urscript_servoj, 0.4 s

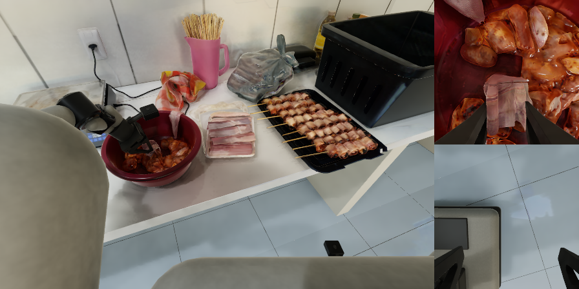R joints 47 31 9 -119 17 49 -1, 236 -282 -252, 29 -1 -96, 0 -100 1, 89. L joints -35 65 -39 -99 25 32 -48, 532 283 60, 24 -40 -89, -85 -52 1, 34. Torso joints 687. Base. Camera 66 60 541, 70 1 -71, 0 -100 -1
servoj([0.8284, 0.5454, 0.1622, -2.0760, 0.2895, 0.8566, -0.0246]) # right
rq_move(2) # right
servoj([-0.6143, 1.1426, -0.6866, -1.7329, 0.4343, 0.5554, -0.8463]) # left
rq_move(159) # left
set_torso([0.687])
set_base([0.000, 0.000, 0.0000])

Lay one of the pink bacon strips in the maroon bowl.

servoj([-0.6122, 1.1460, -0.6864, -1.7301, 0.4279, 0.5477, -0.8470]) # left
rq_move(172) # left
set_base([0.000, 0.000, 0.0005])
